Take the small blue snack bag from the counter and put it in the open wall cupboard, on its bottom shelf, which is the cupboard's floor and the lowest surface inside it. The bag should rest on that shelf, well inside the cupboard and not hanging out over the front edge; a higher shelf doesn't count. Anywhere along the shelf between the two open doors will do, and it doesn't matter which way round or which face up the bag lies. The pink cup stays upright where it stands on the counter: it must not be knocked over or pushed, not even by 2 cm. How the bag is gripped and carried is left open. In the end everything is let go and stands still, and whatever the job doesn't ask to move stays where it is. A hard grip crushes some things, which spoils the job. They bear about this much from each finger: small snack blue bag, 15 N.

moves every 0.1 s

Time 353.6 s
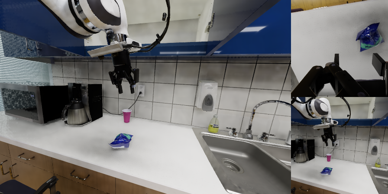C510 R479517354515598511407510535060e415433242

R480566545501479505500
R480568545501477505500
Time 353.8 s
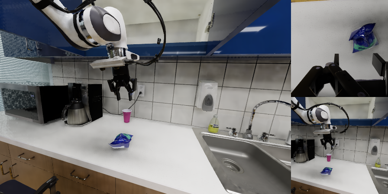C510 R476527360512599512403509525060e418431248

R482569544501476506500
R484569543501476506500
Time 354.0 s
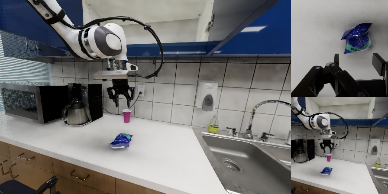C510 R473537366508599513401506513060e422430256

R486570541500477505500
R487572540500478504500
